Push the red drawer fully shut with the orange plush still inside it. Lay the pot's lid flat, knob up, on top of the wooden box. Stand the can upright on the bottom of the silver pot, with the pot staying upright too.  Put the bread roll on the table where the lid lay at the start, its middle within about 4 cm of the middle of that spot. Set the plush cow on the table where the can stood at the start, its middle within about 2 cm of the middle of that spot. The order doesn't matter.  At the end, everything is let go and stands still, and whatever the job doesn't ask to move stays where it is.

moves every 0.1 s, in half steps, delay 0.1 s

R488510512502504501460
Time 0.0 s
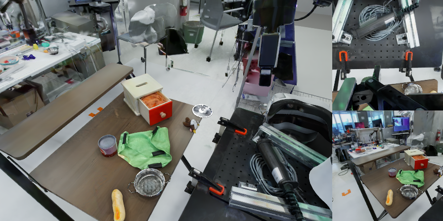C540 R556564347509596474453481414088e647471300

R477520525505506503460
R454542551511512505460
R436560569514518507460
R422578589517524506460
R415590601520528505460
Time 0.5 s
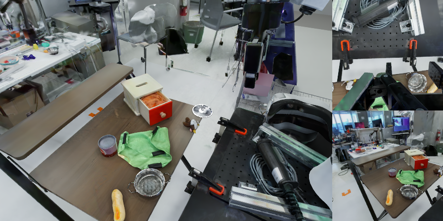C540 R549569354504598479450484415053e641468303

R408598609520530505460
R403598611522530506461
R400596612522530506470
R398594613522530506479
R395594614522530506488
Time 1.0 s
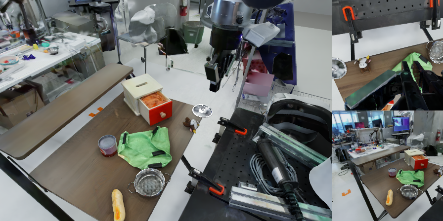C540 R533585372494600493437491423008e621462316

R394594616522530506500
R393596618522528506500
R393598618522528506500
R392598617521528508500
R392598615521528508500
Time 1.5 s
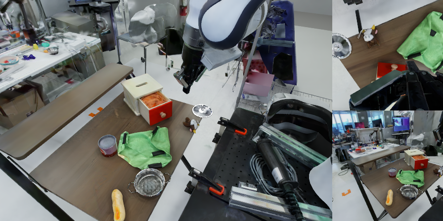C540 R515601392488599509425497434000e596464332

R406588601519526507500
R420576590517522506500
R443550559511514505500
R464526534507508503500
R481508517504504502500
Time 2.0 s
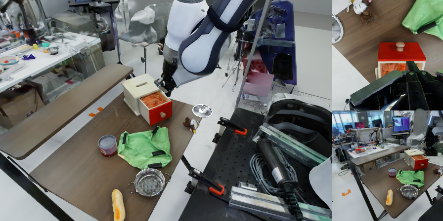C540 R501615407486597520417500444000e577474344

R491496509
R497494507
R500494504
R501496503
hold
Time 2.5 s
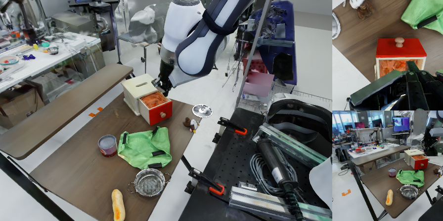C540 R499616409486597521417500445000e575476345

hold
hold
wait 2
R505520494
R506540487
R510578478
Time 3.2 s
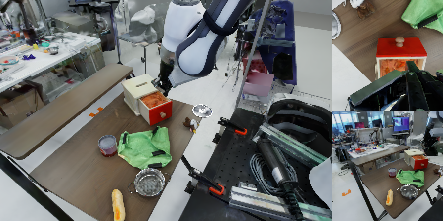C540 R499616409486597521416500445000e574476345

R516610470
R518634467
R519644465
R507640486
R493632506
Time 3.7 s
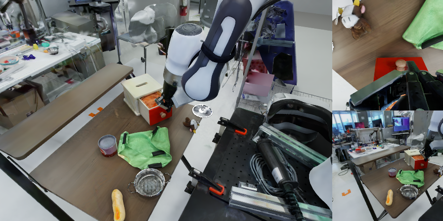C540 R502634403486597521416500445000e565484348

R465590550
R440554589
R425524611
R423510616
R434508602
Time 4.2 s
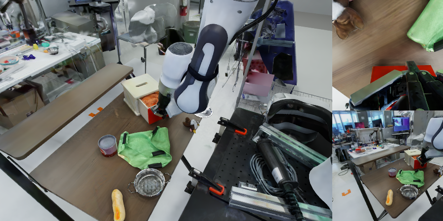C540 R496646412486596523416500446000e557496355

R444512586
R455518563
R462520548495498497500
R470522535495498497500
R476520528495496497500
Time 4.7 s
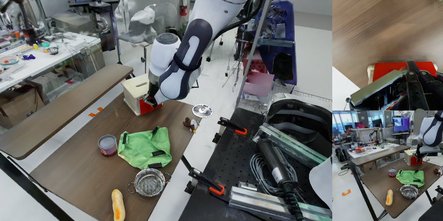C540 R487644427486596524416501447000e557502361

R483520516494496499500
R492520507494498499500
R497518501494498499500
R501518498492498498500
R501516498492498498500
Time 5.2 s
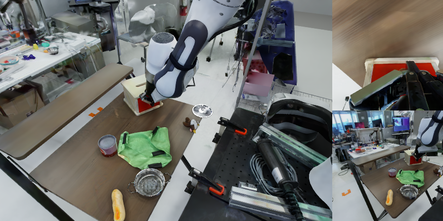C540 R484645430485596524416501446000e556504363

R501514498494498499500
R501512498
R501510498
R499506497
hold
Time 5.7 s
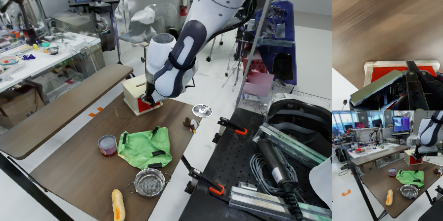C540 R484647430486597522416500445000e556505364

hold
hold
hold
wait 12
R514492484501500498540
R526488468501500498540
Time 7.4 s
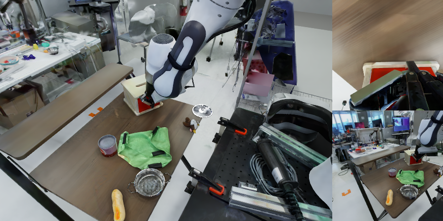C540 R484647430486597521416500445002e557505364

R568484455497498496537
R604478448494496495528
R643482473490490493520
R668486500486486491511
R679490523483484490500
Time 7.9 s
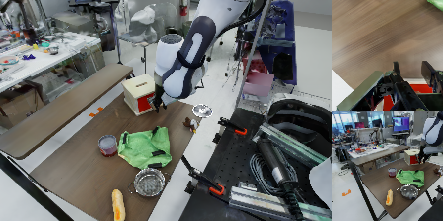C540 R497647424490598517418502443039e561500364

R681496535481482489500
R676498535481480489500
R667498530481480489500
R640498522483482490500
R614496516486484491500
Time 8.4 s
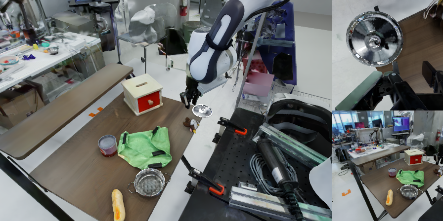C540 R532649433497600505423501436040e578495375

R565494507491488496500
R528492498496490498500
R502490492498494499500
R494490490
R496490494
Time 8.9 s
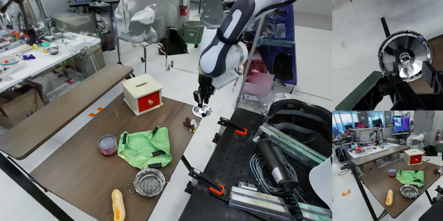C540 R543649434500600499426500433040e585494378

R501490498
R503490499
R504492500
R503496499
hold
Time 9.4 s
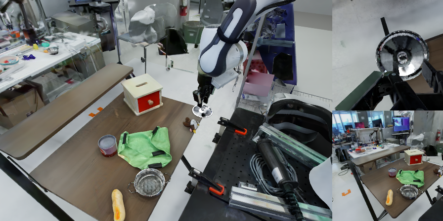C540 R543648434500600500428500431040e586493377

hold
hold
hold
hold
hold
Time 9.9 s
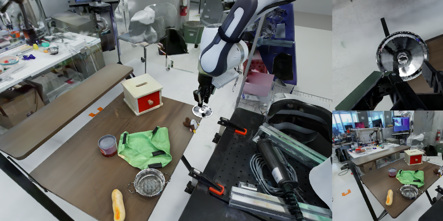C540 R543648434500600499427500432040e586493377

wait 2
R499508502
R499514502
R499518502
R499524502
R501528503
R500530504
R498532508
R497534512
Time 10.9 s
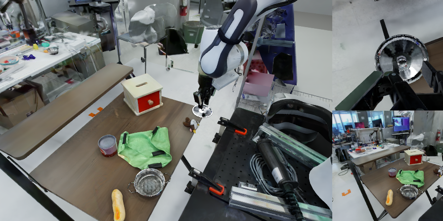C540 R543649432501600498427500432040e586493378

R496534514
R494536517
R493538519
R493536519
R492536521
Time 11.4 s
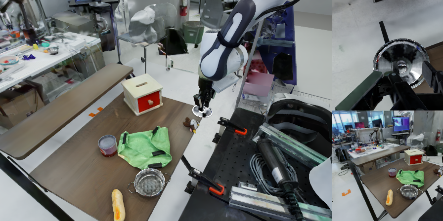C540 R544652431501600497427499432040e585495379

R492538521
R492536521
R493536519
R493538519
R493536519506498501500
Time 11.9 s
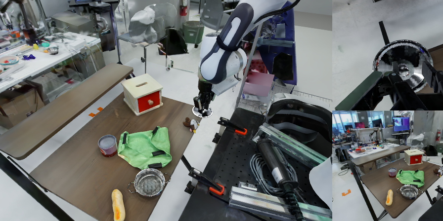C540 R544656432501600497427499432040e585498381

R493532519506498501500
R491526518
R491522518
R492522516
R492522516
R492522516
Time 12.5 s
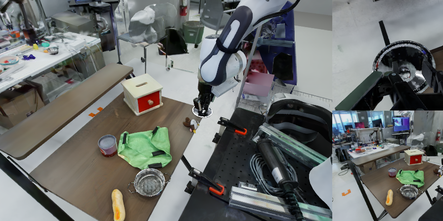C540 R544657432501600498427499432040e584499382

R494522513
R500500500500500500500
R500500500
hold
hold
R500500500500500500461
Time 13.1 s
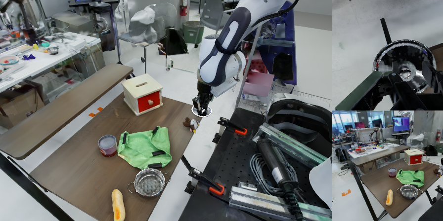C540 R543657433501600500427500431040e583499381

R500500500500500500460
R501500498500500500464
R502502496500500500473
R503504495498500499481
R503504495498500499483
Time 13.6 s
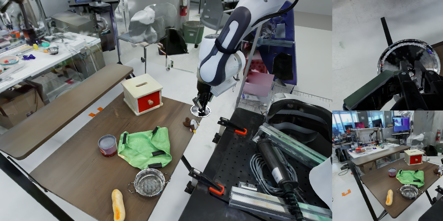C540 R543657434500600500427500431017e583499381

R503504495498500499483
R503504495498500499483
R503504495
R503504495
R503504495
R503504495
R503504495
R503504495
R503504495
R503504495
R503504495
R503504495
R503504495
R503504495
R503484495
R503464495
R503420495
R503378495
R484332501
R470302503
R436312509
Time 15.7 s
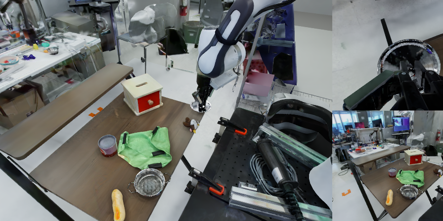C540 R541647435502600499426500432017e584493377

R407336514
R377384521
R352426532
R335456539
R327474547
